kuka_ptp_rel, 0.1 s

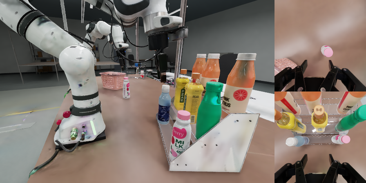R joints -11 -49 -18 -162 -17 123 8, 297 -690 285, 15 -6 -99, -40 -92 -1, 68. L joints -22 27 -51 -100 31 121 -58, 317 -64 251, 13 -6 -99, -40 -91 0, 68. Camera 19 -1100 377, 37 88 -29, 92 -38 0

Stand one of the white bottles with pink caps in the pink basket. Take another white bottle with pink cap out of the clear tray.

R: PTP_REL {A1 -0.66, A2 3.02, A3 -3.10, A4 1.57, A5 -0.99, A6 1.91, A7 -2.97}
R: GRIP(67.8)
L: PTP_REL {A1 -2.01, A2 2.22, A3 1.12, A4 2.34, A5 1.13, A6 -0.37, A7 -0.58}
L: GRIP(67.9)
